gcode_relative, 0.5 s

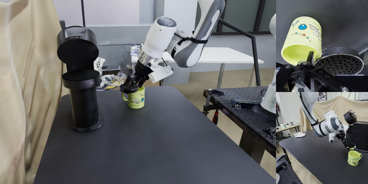R 600 -206 120, 31 -36 -88, 75 67 -1, 83. Camera 719 602 460, -16 -90 -39, -98 17 0

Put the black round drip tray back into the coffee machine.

G91 G1 X25.6 Y50.7 Z-7.8 A0.1 B0.1 C2.1 S43.9
